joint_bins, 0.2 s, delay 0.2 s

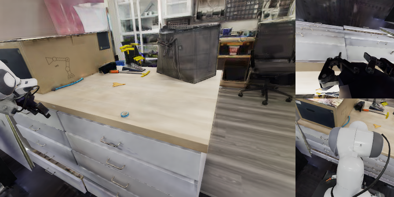R joints 19 20 -10 -146 -40 188 45, 493 149 -34, 32 9 -94, -10 99 7, 88. Camera 176 -650 333, 79 42 -45, 43 -90 -9

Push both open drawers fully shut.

125 127 131 128 129 126 126 254
